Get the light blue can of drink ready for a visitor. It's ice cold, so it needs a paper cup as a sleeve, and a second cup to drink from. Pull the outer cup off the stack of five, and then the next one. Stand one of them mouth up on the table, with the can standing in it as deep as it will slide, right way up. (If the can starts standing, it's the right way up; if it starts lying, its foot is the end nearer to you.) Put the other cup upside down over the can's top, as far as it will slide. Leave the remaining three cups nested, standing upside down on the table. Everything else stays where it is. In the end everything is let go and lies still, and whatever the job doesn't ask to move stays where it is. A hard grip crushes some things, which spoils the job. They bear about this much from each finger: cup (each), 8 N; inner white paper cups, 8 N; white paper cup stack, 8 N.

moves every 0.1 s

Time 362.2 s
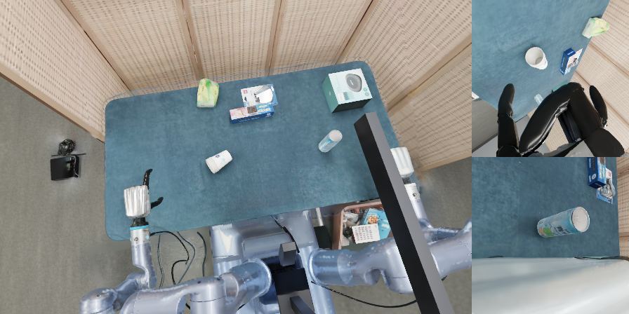C574 R629725313450575543484443580104e653658237 L424719286556559558480441578103e418658204

L502504502499500498491
L505508504499499497491
L512518510497498493500
L517525514496498489500
L513518510497499492500
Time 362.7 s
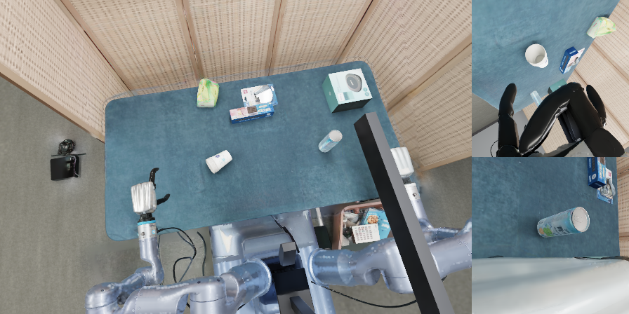C574 R629725313450575543484443580104e653658237 L429726289561555557473447580097e418662206

L513518510497499493500
L515523513496498491500
L520528515495498488500
L520527515495497488500
L521527515495498488500
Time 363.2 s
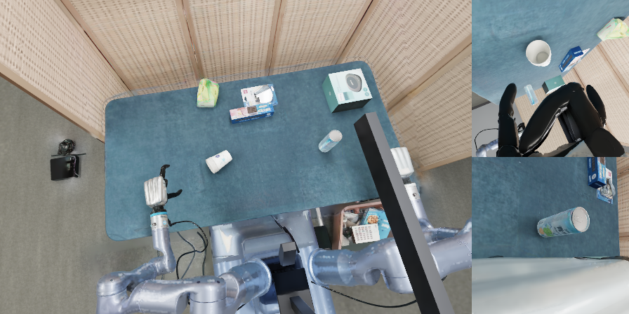C574 R629725313450575543484443580104e653658237 L437738296568548556461459583097e420670211

L521526515495498489500
L521526515495498489500
L523526515495498488500
L522526514495497488500
L523526514495497488500
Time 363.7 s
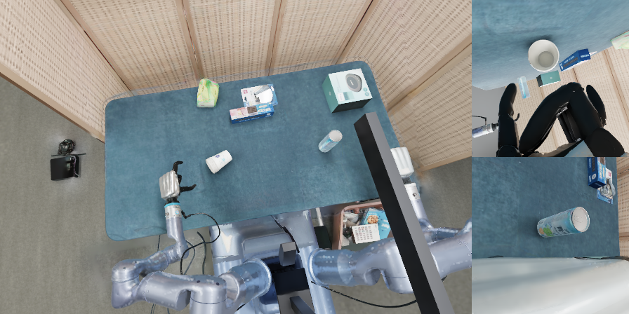C574 R629725313450575543484443580104e653658237 L448751303574539555451475584097e423680217

L523525514495498489500
L522522513496498490500
L515514509497499493500
L512512507498499494500
L510511507498499495500
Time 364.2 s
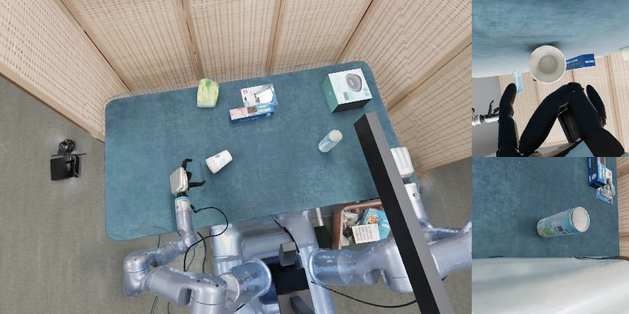C574 R629725313450575543484443580104e653658237 L456760308577532555446487583097e428686222

L512511505498499495500
L510508505498499496500
L507507504498499496500
L506506504499500497500
L505506503499500498500
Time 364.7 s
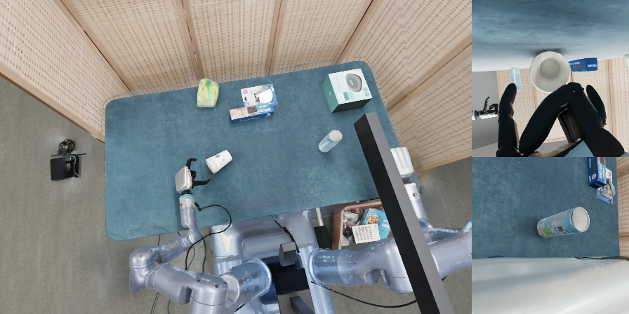C574 R629725313450575543484443580104e653658237 L459764309578529555445493583097e430689224

L506505503499499497500
L506505503499499497500
L505504503
L503502502
hold
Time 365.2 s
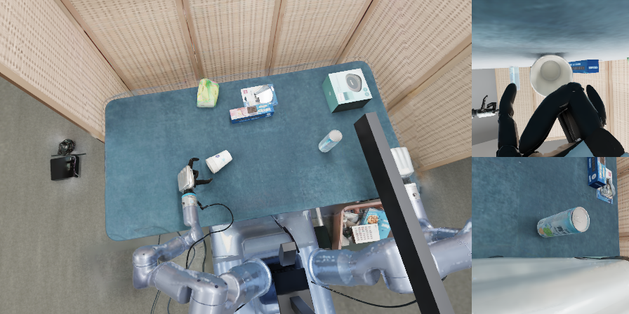C574 R629725313450575543484443580104e653658237 L461765310579527555444495583097e431691225

hold
hold
L507503505500500499489
L513505509500500499489
L516505509500500500495
L509503506
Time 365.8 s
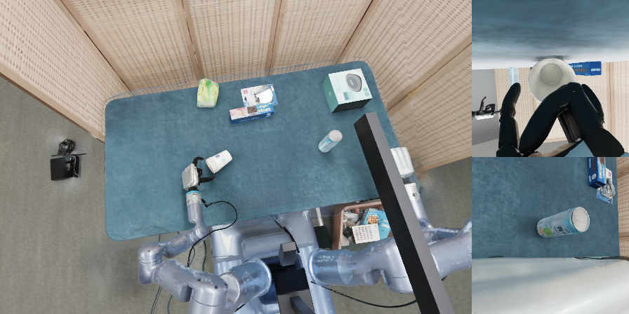C574 R629725313450575543484443580104e653658237 L466767313579527555444495583086e434693227

L506502505
L505502505
L508502505
L506501505
L505501504
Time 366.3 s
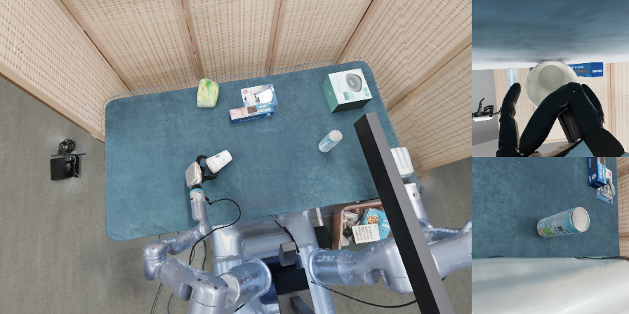C574 R629725313450575543484443580104e653658237 L469768315579527555444495582086e437695229

L505502504
L506502504
L504501503
hold
hold
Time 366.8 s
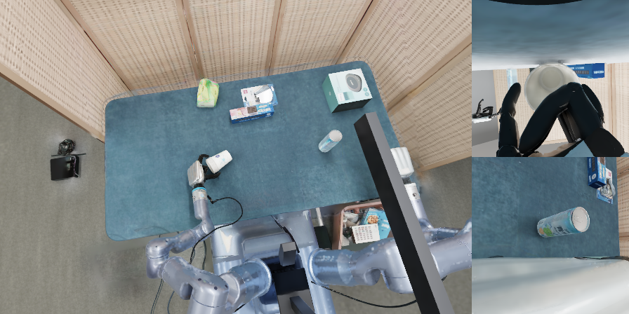C574 R629725313450575543484443580104e653658237 L471769317579527555444495582086e438696230

hold
hold
R500500500500500500480 L499499500500500500487
R500500500500500500480 L499499500500500500487
R500500500500500500492
hold
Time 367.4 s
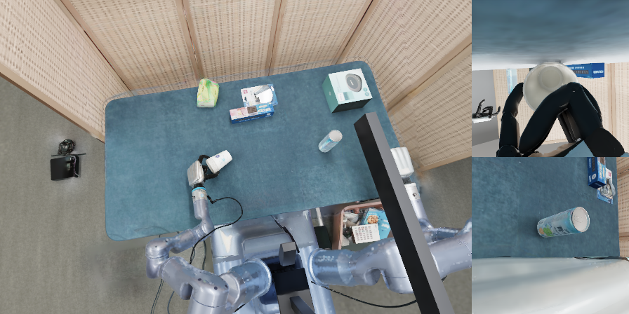C574 R629725313450575543484443580085e653658237 L471769317579527555444495582071e438696230

hold
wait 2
R497502500499500501500 L500497500
R494505500 L500493500
R487511500497499504500 L502487503500501501500
R480515500495499507500 L503482505500502503500
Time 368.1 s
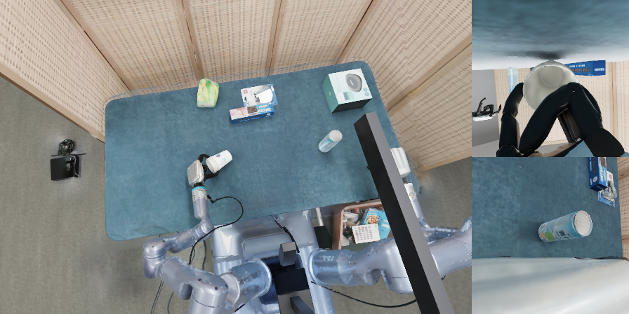C574 R626728314447574541486444582085e653660238 L471765317579529554445495583071e437694231

R474519501494499508500 L510480512499504507500
R470522501493499509500 L514482517499505510500
R468522501493499509500 L521485522499507512500
R468520502493499509500 L523489523498508515500
R468519503493499509500 L526490522498508516500
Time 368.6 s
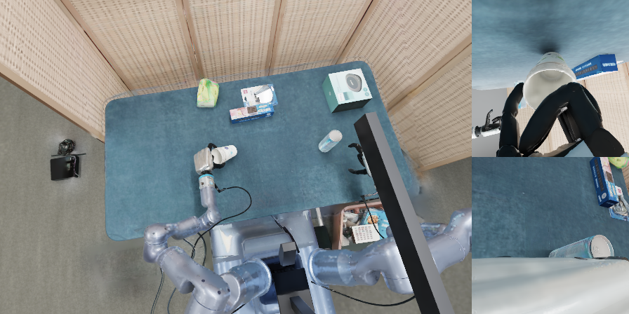C574 R612738314436570532492453588085e651666242 L480758326575549544457486589071e439688242

R467518504493499510500 L526491521498508515500
R466517504493499510500 L527493518498508515500
R466516505493499510500 L526493517498509516500
R466515505493499510500 L527494514497509516500
R466515506493498509500 L526493514497508516500
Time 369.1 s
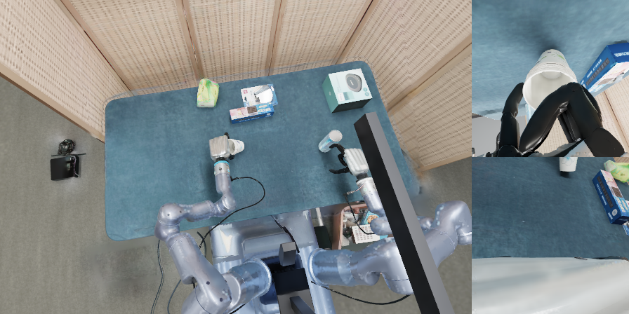C574 R596747316425562523498464593085e647674247 L492755334562572530477480595071e450683256

R467513507493498509500 L527494511498508515500
R467512508494499509500 L527495510498509515500
R466512508494499509500 L526497507497509516500
R465512508493499509500 L526496506498509516500
R466510509493499509500 L527497503498508516500
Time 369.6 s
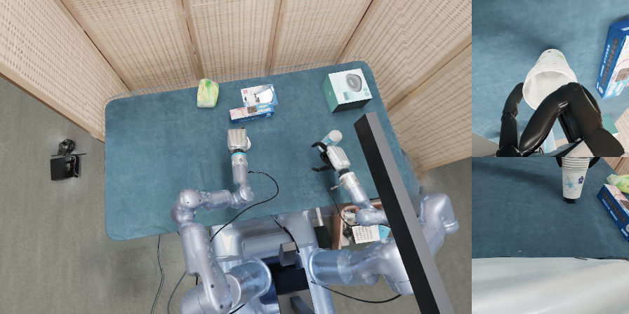C574 R580753320416551515502475597085e641680253 L504753338542589518499480598071e463678265

R465509510493499509500 L526497501498508516500
R465508510494499509500 L527498499497509516500
R465507511494498509500 L526498499497509516500
R465507511493498509500 L527499496497509516500
R465506512493499509500 L527500494497509516500
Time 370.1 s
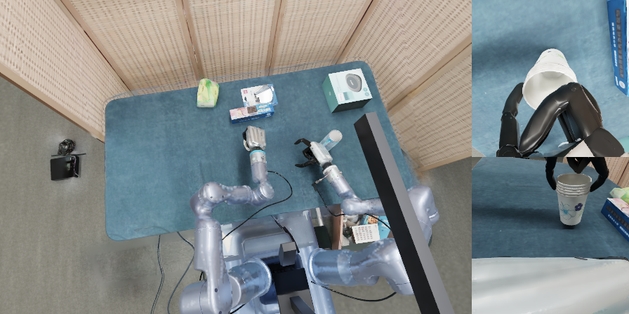C574 R563757326408538508503488599085e633685260 L516752337514599509519488597071e479675270

R467504511494499508500 L525501493498508515500
R472503510495499507500 L521501493498506512500
R477502509496499505500 L517501493498505510500
R487502505498500503500 L510500496499503505500
R489500504498500503500 L508501496500502504500
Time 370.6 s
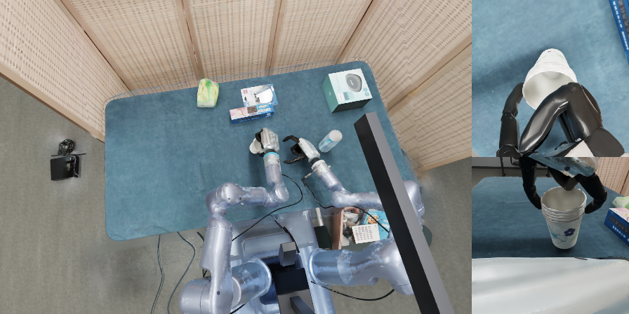C574 R552759329405530505504495600085e627687264 L524752335497600506530495595071e490674270

R489501504498500503500 L507501496499502505500
R488500505498499503500 L509501495499503505500
R490501504 L507500497500502503500
R492500504499500501500 L506501497500502503500e511495499
R492500503499500502500 L504501498499502504500e512494500
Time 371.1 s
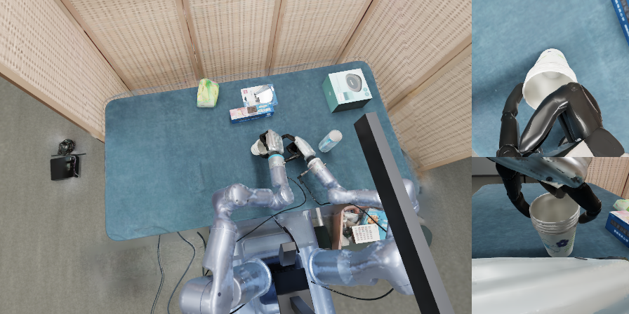C574 R548759331404526504503498600085e624688266 L528753333490599505533498594071e495673269

R492500503 L505500498499502504500
R492500503499500502500 L505499498500502503500
R494500502 L503500498
R498500501
hold
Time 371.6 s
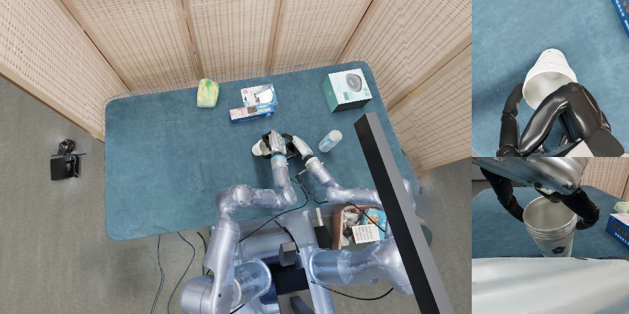C574 R546759332403524503503500600085e623689266 L529752332487599505536500593071e497672269

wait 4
R500500498500499500500 L499498503499499499500
R501500496 L498496507499498498500
R503501492500497500500 L497491512498496494500
R504502490499496500500 L495489514496495491500
R504503493 L496491511498497493500
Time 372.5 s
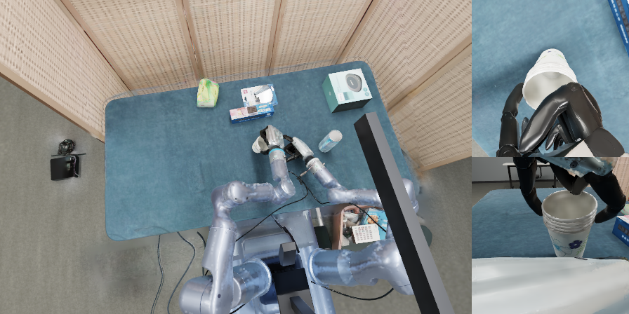C574 R546759330403523499499500600085e624688266 L528749336495600501531501595071e494669270

R503502497500497500500 L498496504497495491500
R501501499500495501500 L502499498494493487500
R503502504500495499500 L501500495495494489500
R502501506501497498500 L502503493497496493500
R500500505501498499500 L503505491498498495500
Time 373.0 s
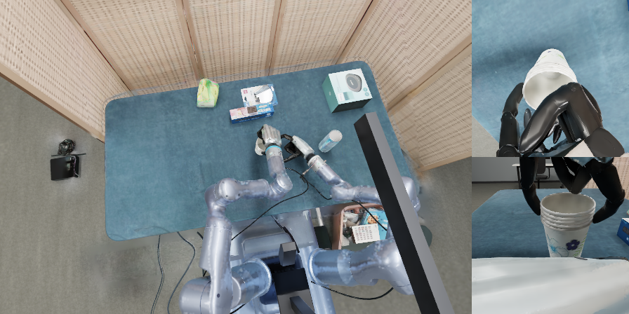C574 R546759331403522494493500600085e624687267 L528750334510599494524503597071e489668272

R500501504500498500500 L502504493499498496500
R500501503 L501503495499498497500
R500501503 L501502496499498497500
R500501503500498500500 L502503495499498497500
R500501504 L502504494
